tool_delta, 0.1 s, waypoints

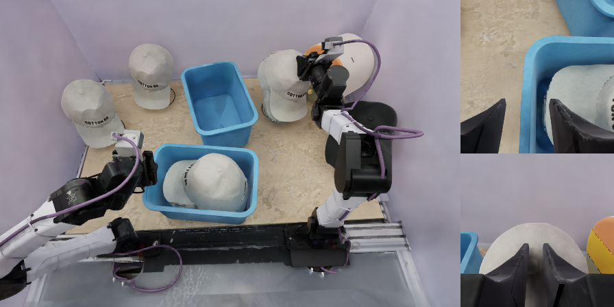R 231 580 700, -23 -16 96, 96 14 25, 16. L -249 656 343, 9 47 88, 100 -2 -8, 46. Camera 893, -1 87 50, 100 1 0

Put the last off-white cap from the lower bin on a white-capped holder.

R485500507501502500485 L500500500499500500501
